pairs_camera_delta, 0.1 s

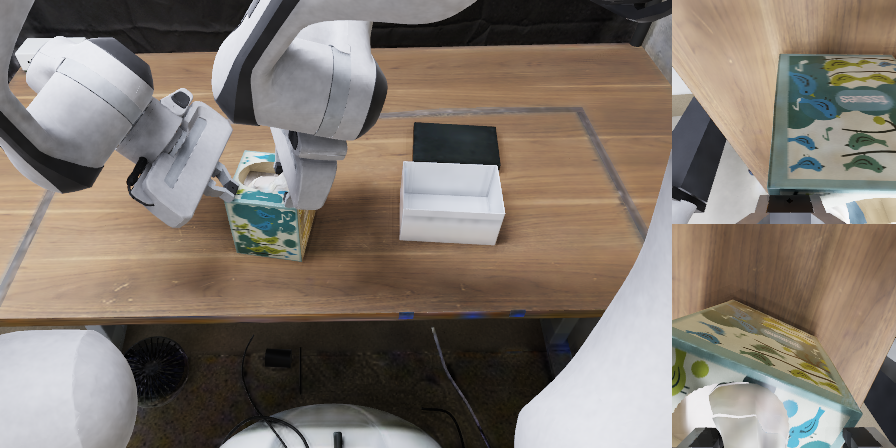R -74 -62 784, -29 69 66, 26 72 -64, 57. L -157 -50 780, 72 54 43, 16 -74 66, 0. Camera 695, -2 -65 -76

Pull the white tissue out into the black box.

R: position x=-8 y=-2 z=+3 rotation rx=+0.0 ry=-0.8 rz=+0.6 grip=-28 | L: position x=+4 y=+0 z=+11 rotation rx=+0.8 ry=-0.9 rz=+0.7
